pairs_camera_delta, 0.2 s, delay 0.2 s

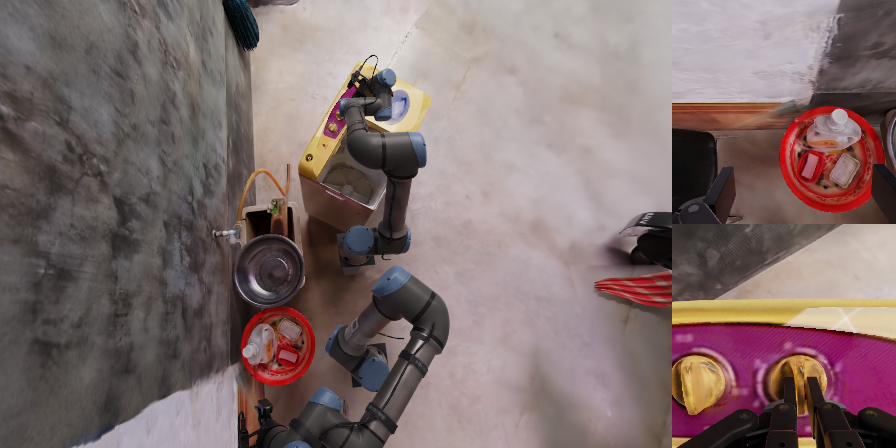R 65 -593 1560, -47 -2 88, 46 -86 23, 10. L -228 587 940, -48 26 84, -10 -97 24, 88. Camera 2259, 0 -25 -97

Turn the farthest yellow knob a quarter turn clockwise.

R: position x=-1 y=+0 z=-1 rotation rx=-16.8 ry=-0.7 rz=+31.5 grip=+1
